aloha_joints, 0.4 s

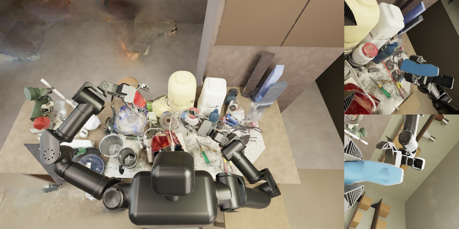R joints -1 -50 11 -136 -32 -11 19, 373 -62 390, 39 85 36, 72 -53 45, 40. L joints 69 116 92 -101 60 8 -68, 440 107 415, -2 -85 -52, -89 26 -38, 94. Camera -88 2 1229, 49 0 -87, -1 -100 0
[1.200, 2.029, 1.612, -1.769, 1.040, 0.138, -1.194, 1.00, -0.017, -0.878, 0.184, -2.381, -0.558, -0.197, 0.338, 0.42]

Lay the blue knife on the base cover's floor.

[1.334, 2.301, 1.724, -1.726, 1.143, -0.025, -1.208, 1.00, -0.017, -0.878, 0.184, -2.381, -0.558, -0.197, 0.338, 0.21]
